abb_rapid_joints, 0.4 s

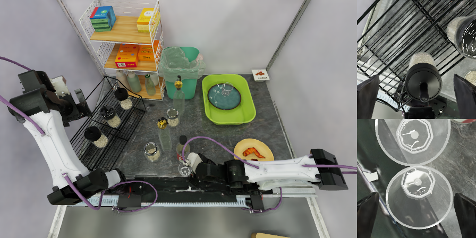R joints 85 63 32 -26 13 19, 44 -58 66, 27 53 -80, 89 -45 0, 84. L joints 29 73 101 -85 1 2, 209 418 319, 49 24 -84, 44 -90 0, 82. Camera -114 17 859, 50 2 -86, 0 -100 -2
T_ROB_R: MoveAbsJ [85.1,63.2,32.3,-25.6,13.3,18.6], vmax, fine, tool0;
T_ROB_R: g_MoveTo 83.6;
T_ROB_L: MoveAbsJ [28.7,73.3,100.9,-85.0,0.9,2.4], vmax, fine, tool0;
T_ROB_L: g_MoveTo 82.4;

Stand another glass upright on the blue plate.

T_ROB_R: MoveAbsJ [83.8,65.7,31.0,-21.8,12.4,17.2], vmax, fine, tool0;
T_ROB_R: g_MoveTo 83.4;
T_ROB_L: g_MoveTo 83.6;
